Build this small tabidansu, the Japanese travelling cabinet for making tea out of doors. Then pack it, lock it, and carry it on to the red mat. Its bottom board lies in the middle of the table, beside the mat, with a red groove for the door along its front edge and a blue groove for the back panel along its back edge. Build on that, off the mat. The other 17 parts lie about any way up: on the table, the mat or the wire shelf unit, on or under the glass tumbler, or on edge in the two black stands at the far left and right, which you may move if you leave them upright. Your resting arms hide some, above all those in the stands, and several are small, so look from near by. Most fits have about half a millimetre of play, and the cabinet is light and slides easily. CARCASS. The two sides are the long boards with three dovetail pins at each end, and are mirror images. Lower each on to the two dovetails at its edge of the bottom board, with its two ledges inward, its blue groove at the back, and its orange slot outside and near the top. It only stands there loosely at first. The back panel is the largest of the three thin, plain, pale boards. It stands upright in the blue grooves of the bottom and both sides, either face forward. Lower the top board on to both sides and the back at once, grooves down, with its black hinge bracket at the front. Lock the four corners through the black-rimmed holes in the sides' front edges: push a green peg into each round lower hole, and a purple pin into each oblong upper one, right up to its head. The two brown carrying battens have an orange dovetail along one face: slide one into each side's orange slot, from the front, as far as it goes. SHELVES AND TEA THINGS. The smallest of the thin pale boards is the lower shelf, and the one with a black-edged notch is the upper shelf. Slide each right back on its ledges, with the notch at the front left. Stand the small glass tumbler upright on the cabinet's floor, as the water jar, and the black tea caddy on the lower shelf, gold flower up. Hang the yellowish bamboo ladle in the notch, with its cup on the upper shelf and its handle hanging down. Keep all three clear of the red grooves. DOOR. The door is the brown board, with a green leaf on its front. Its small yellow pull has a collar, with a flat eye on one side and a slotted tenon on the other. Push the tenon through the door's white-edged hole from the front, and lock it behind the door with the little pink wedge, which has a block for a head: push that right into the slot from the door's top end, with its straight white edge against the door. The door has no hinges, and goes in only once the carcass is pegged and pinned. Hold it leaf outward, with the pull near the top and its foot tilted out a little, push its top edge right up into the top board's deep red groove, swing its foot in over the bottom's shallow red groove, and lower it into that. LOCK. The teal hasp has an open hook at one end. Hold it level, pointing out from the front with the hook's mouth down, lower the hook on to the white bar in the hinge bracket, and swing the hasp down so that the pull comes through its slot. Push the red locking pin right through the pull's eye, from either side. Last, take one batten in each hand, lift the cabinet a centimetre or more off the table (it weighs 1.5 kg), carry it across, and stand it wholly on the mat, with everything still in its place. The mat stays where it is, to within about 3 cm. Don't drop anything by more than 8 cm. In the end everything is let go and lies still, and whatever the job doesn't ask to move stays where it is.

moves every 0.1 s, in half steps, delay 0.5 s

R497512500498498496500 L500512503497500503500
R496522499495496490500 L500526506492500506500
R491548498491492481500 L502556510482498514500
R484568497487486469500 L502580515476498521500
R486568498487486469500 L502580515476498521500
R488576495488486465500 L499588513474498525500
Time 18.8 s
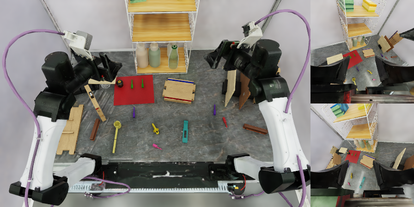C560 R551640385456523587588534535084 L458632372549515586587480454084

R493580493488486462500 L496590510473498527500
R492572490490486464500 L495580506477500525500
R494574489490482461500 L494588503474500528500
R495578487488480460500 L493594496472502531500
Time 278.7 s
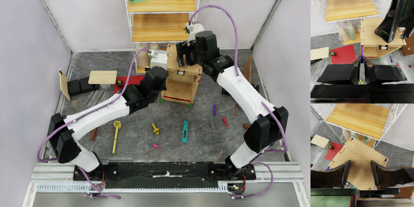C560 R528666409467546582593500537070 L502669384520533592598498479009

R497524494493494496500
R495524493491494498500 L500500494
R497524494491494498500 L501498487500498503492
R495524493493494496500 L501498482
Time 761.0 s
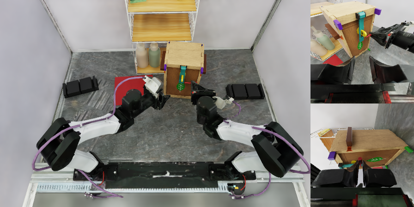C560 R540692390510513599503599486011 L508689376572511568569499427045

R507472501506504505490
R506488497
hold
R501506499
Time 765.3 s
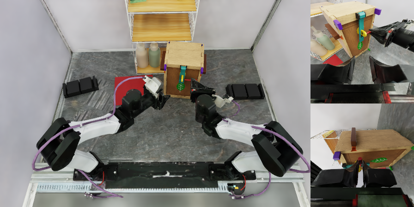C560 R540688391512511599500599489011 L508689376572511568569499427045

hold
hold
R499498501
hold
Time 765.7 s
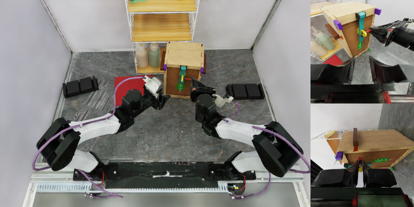C560 R540687391513510599499600490011 L508689376572511568569499427045

R499496501
R497498500
hold
R497498500
R497500500
R496502499
R496504499
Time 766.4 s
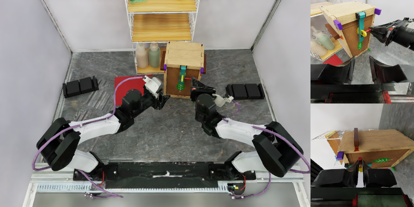C560 R540686391513509599499600491011 L508689376572511568569499427045

R493506499
R493506499
R493506499
R493510499
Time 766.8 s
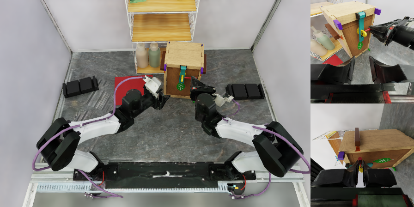C560 R540685391513509599498600492011 L508689376572511568569499427045

R492510500
R492512500
R492512500
R492514500
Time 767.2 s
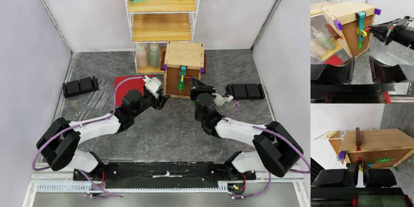C560 R539685391513508599498600492011 L508689376572511568569499427045

R490514499
R490514499
R492514500
R493514502
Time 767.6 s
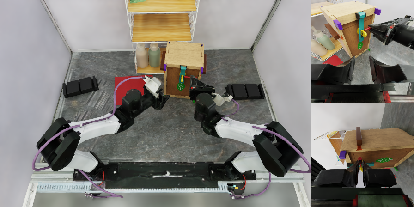C560 R539684391513508599498600492011 L508689376572511568569499427045

R493512502
R493512499
R493512499
R493510499
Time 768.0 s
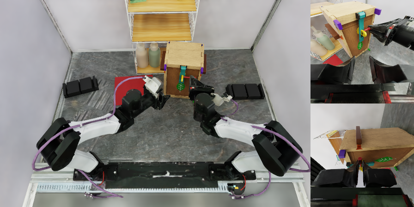C560 R538685391513508599498600492011 L508689376572511568569499427045

R494510500
R496506499
R496504499
R496502499
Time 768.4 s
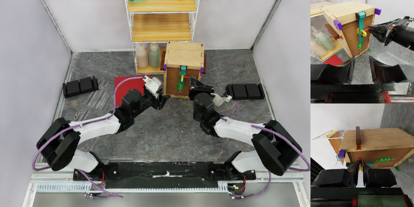C560 R538685391514508599498600492011 L508689376572511568569499427045

R496502499
R496502499
R497502500
hold
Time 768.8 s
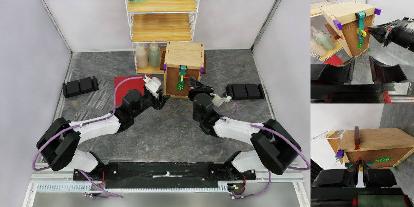C560 R538686391514509599498600491011 L508689376572511568569499427045

hold
R499504499
R499504499
R500504497
R500506497
R497506497
R497506497
R496506499
R499504499
R501500501
R501500501
R499502501
hold
R500500500
R501500501
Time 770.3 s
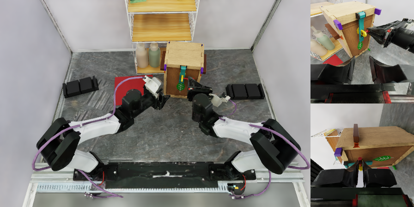C560 R536686391512509599499600491011 L508689376572511568569499427045

R501500501
R500502500
hold
R504500501
R506500500
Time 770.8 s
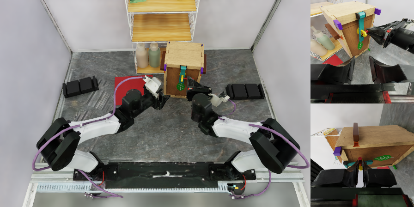C560 R536686391512509599499600491011 L508689376572511568569499427045

R506500500
R506502500
R506502500
R504500501
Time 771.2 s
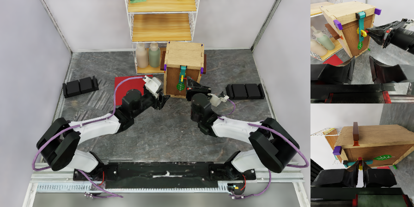C560 R535686391512509599499600491011 L508689376572511568569499427045

R504500501
R504500501
R504502501
R503500500
R503500500
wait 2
R501500499500504500490
R501502499500508500490
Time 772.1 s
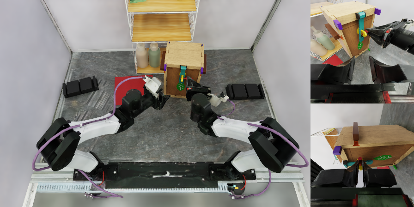C560 R535686391512509599499600491011 L508689376572511568569499427045

R500502497500510500490
R499500499500512500490
R499500499499512499490
R497500497499512499490
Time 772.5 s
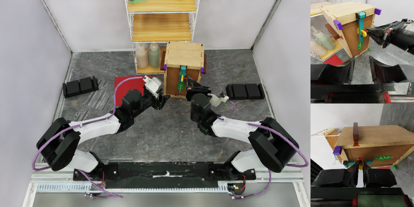C560 R535686391513509599499600491011 L508689376572511568569499427045

R497500500499510499490
R497502500499508499490
R494502500497506500490
R493502502
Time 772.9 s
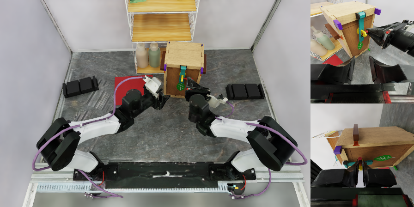C560 R535686391518508598498600492011 L508689376572511568569499427045

R492502503
R489500503
R489500503
R486502504
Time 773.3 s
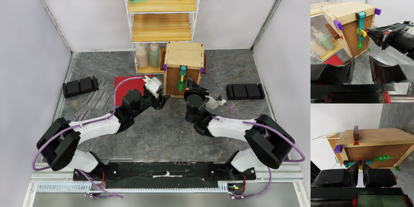C560 R535686390523508597498600492011 L508689376572511568569499427045

R485502505
R483502504
R482502505
R483502506
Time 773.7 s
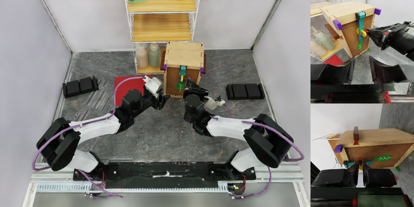C560 R535686390525508597497600492011 L508689376572511568569499427045

R482502505
R482502505499494499490
R483502506499494499490
R483502506499494499490
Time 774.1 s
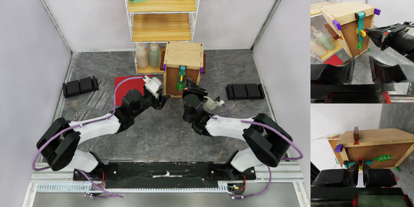C560 R534686390526508596497600492011 L508689376572511568569499427045

R483502506497494497490
R486502504497494497490
R490502502497494497490
R492502500
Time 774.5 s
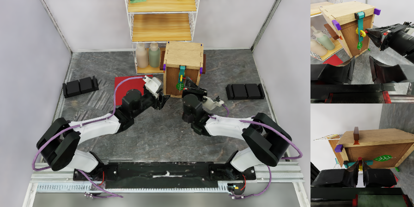C560 R534686391527508596497600492011 L508689376572511568569499427045

R492502500
R493504502
R494504500
R497502500
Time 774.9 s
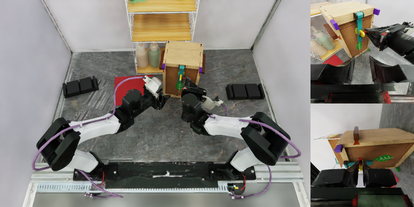C560 R533686391527508596497600492011 L508689376572511568569499427045

R506500500
R510500498
R510500498
R510500498
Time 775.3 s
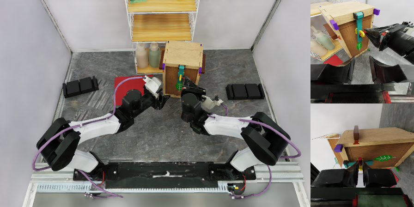C560 R531686391523509597498600491011 L508689376572511568569499427045

R510500498
R507500498
R507502498
R507500498
R507500498
R507500498
R506502497
R506502497
R504500498
R504500498
R504502498
R504502498
hold
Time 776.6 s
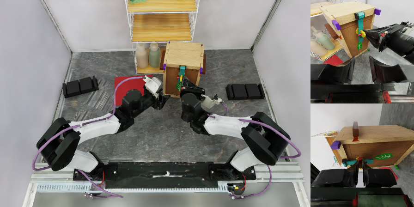C560 R531686391523509597498600491011 L508689376572511568569499427045

hold
hold
hold
hold
hold
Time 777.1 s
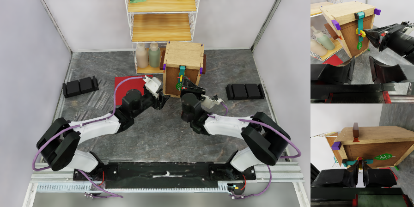C560 R532686391523509597499600491011 L508689376572511568569499427045

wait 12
R496500502
R493500502500498500490
R493500502500498500523
R493500502500498500523
R494500503500498500521
R494500503
R494500503
R494500503
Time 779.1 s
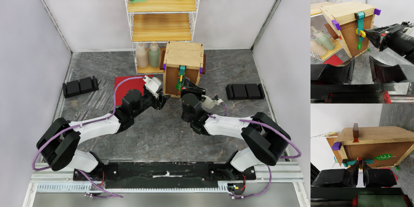C560 R532686391524509597498600491012 L508689376572511568569499427045

R494500503
R494498503
R496496502
R497494497 L497500503497500497500
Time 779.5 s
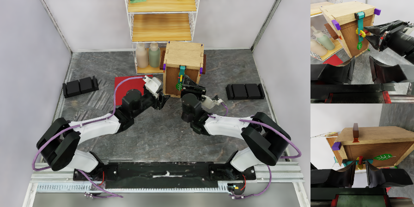C560 R532687391524509597498600491033 L508689376572511568569499427045

R498492493 L496502504494500495500
R499494480 L492502509485498484500
R501494466 L486504512478496474500
R513494450501496501500 L481506518470496465500
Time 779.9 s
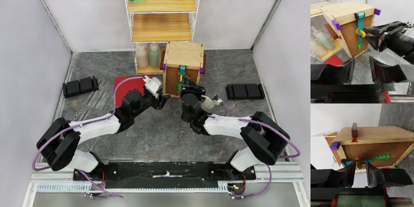C560 R532687391523510597499600490033 L508689376572511568569499427045

R528490442503496503500 L481506518464496459500
R550490448503494503513 L480508519462498455500
R556492456503490503513 L481506518461498454500
R561500474503484500509 L480504522461500451500
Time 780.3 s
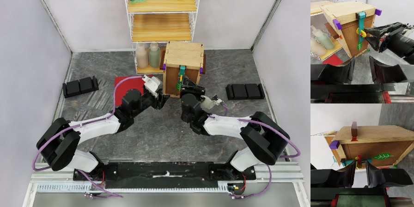C560 R530688390521510597500600490033 L506689377571511569570494429045

R562502489501480499500 L478500524462500449500
R557504500501476496500 L476496529463500448500
R544502502501472496500 L475492531463498448500
R530504506501468496500 L476486535463498448500
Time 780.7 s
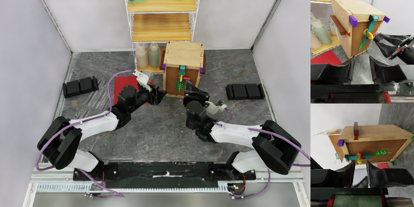C560 R535686381517508598498600492045 L503689381570509571570470435045

R522508506501468496500 L476480538466498448500
R513508509500466497500 L479474543468498446500
R509506511500464497500 L484462550470496446500
R506498514504464498500 L491456551470496446500
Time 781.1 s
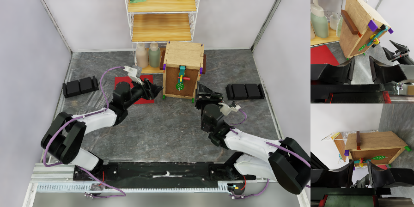C560 R548685381511506599497600494045 L498690388569507572563444446045

R504496514504462498500 L495456550472496448500
R498494520506460500500 L499460545472494448500
R498484523510460501500 L504466544469494448500
R493468531514458502500 L508468542469492448500
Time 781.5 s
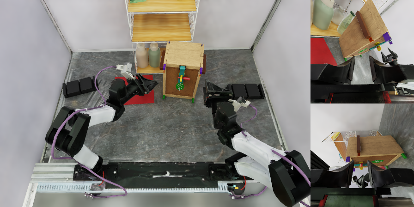C560 R555686384502506600499600494045 L493691394566507575551423462045

R491450540521456503500 L508468545469490448500
R487434545527458503500 L506468541475488453500
R483432539528462501500 L503472535480488460500
R482436529527468500500 L504472528484490467500
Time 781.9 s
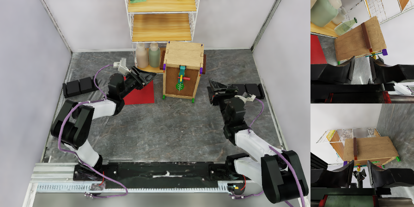C560 R560692388490512599500599488045 L493689401565504576533408478045

R484438521525474499500 L501474523490490475500
R490442520523480499500 L502476518493492480500
R492448520520484499500 L504480514498494485500
R497452521520486499500 L506482511498496487500
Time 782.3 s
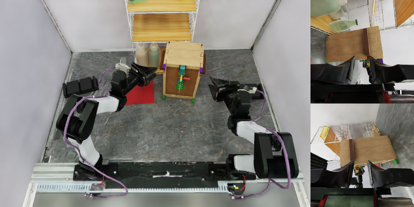C560 R561693395474512596499599487045 L495687407562504578514401494045

R497456521520488499500 L506484511499496489500
R500458521518490498500 L506482508502498491500
R499456518518492498500 L505482507503498494500
R501454514518494498500 L504484504504498496500
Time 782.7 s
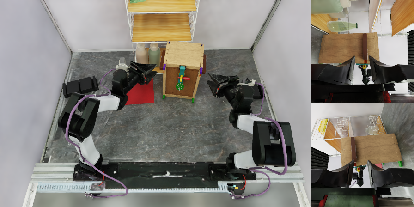C560 R559690398464508593499600491045 L494686409560503580505400501045

R502456510517496499500 L504484504504498496500
R503460508515498498500 L504484504504498496500
R503462508515500498500 L504486504
R505462510514500499500 L503488503
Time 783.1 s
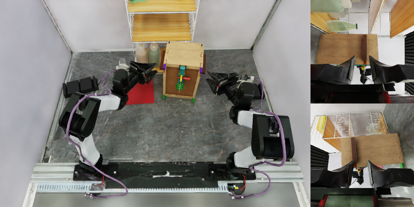C560 R559690400459507591499600492045 L495686410559503581502400503045

R505466507514500499500 L501494501
R504478504508500500500
R501490501
hold
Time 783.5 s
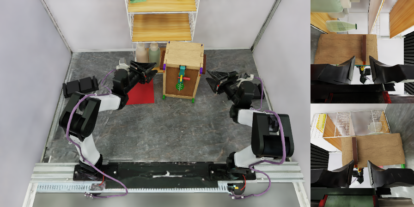C560 R558689400458506590499600493045 L495685410559502581501400502045

hold
hold
hold
R496502507 L504502504
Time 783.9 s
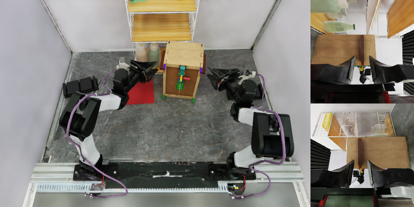C560 R559685402458501591500600499045 L495684410558501581500400501045

R491502516 L508502510
R486502530 L515502519
R483504539 L520502526
R478506542499500501500 L523502529
R481506539 L521504527
R487506532 L515508519
R491502524 L511512518
